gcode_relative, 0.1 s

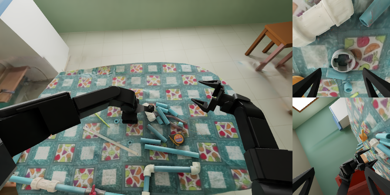R 532 -193 164, 47 88 -7, -49 19 -85, 88. L 468 105 48, 0 -1 -100, -100 4 -1, 71. Base. Camera 219 21 654, 50 2 -86, 0 -100 -3

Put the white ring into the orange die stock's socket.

T1 G91 G1 X0.0 Y0.0 Z0.0 A0.0 B0.0 C0.0 S88.3
T2 G91 G1 X1.9 Y0.1 Z-4.6 A0.0 B-0.2 C0.0 S71.0
